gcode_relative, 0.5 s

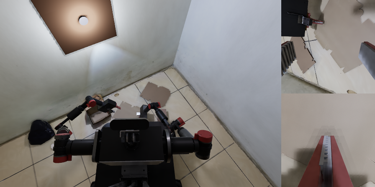R 391 -39 26, 2 32 -95, 100 -5 0, 0. L 389 173 231, 0 -62 -79, -20 77 -60, 70. Camera -129 -40 1490, 48 -1 -88, -2 -100 0

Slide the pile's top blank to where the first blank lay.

T1 G91 G1 X20.0 Y-5.8 Z-2.3 A1.2 B0.0 C-11.4 S0.0
T2 G91 G1 X0.0 Y0.0 Z0.0 A0.0 B0.0 C0.0 S70.0
